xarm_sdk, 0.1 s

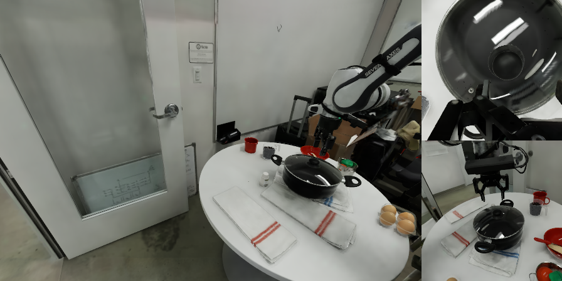R 590 -87 215, -1 1 -100, -69 73 1, 72. Camera 346 692 602, 71 -52 -47, -58 -81 2
arm.set_servo_cartesian([590.0, -86.6, 215.1, 179.4, -0.1, -136.5])
arm.set_gripper_position(728)

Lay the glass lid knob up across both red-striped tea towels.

arm.set_servo_cartesian([593.9, -90.5, 212.2, 179.7, 0.1, -135.8])
arm.set_gripper_position(729)
